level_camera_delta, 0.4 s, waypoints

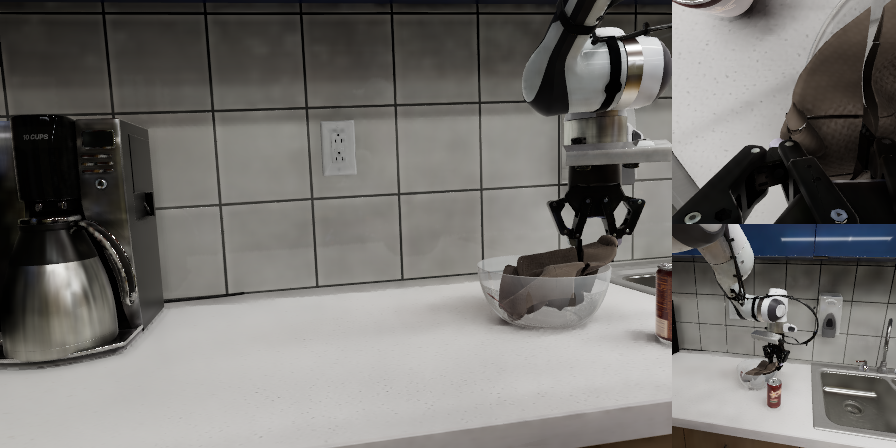R 412 143 734, 0 100 -1, -96 0 27, 41. Camera 244, 0 10 100, 100 5 0

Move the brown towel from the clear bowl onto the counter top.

R497500500500500500496
